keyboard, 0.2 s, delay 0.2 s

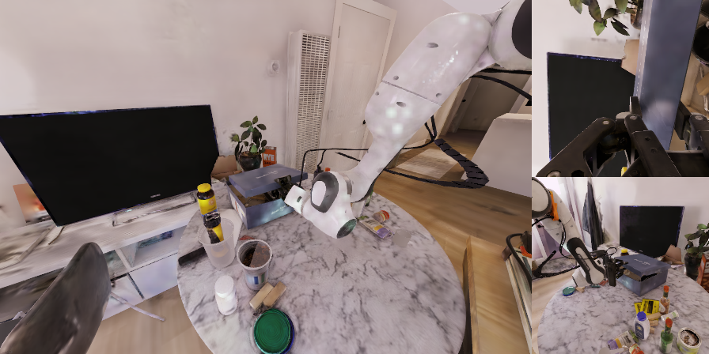R 42 349 630, -47 7 88, 11 99 -2, 33. Camera 531, -1 44 90, 100 3 0

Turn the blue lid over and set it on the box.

> d1 f1 s1 x33
